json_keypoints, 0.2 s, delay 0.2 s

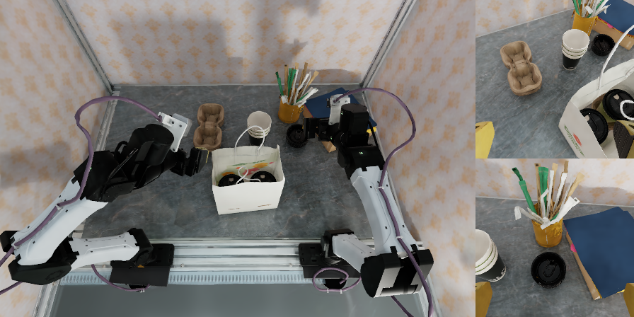R 347 -274 278, 85 8 -52, 9 -100 0, 92. L 206 117 361, 71 -38 -59, -45 -89 3, 82. Camera -176 -15 970, 49 1 -87, 0 -100 -1
{"right": {"points": [244.2, -283.2, 339.8, 341.7, -218.4, 277.8, 351.6, -330.1, 277.9]}, "left": {"points": [120.9, 162.7, 432.2, 182.9, 71.4, 362.8, 229.4, 162.3, 359.8]}}

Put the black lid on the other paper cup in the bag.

{"right": {"points": [244.3, -283.2, 339.7, 341.7, -218.1, 277.6, 351.6, -330.4, 277.8]}, "left": {"points": [121.5, 190.0, 437.5, 178.8, 99.3, 363.4, 228.5, 188.4, 363.1]}}
